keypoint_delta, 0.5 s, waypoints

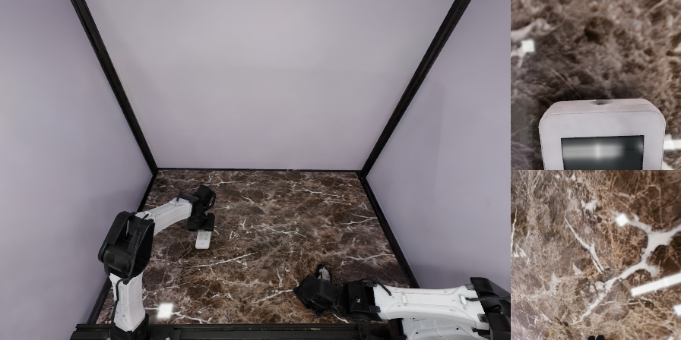R 158 792 212, -45 81 38, 62 59 -52, 0. L -194 853 470, 5 98 18, 100 -5 -1, 55. Camera 874, 2 72 69, 100 -3 0

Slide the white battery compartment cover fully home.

R500501499502500501502500501 L500493500482500508502496508
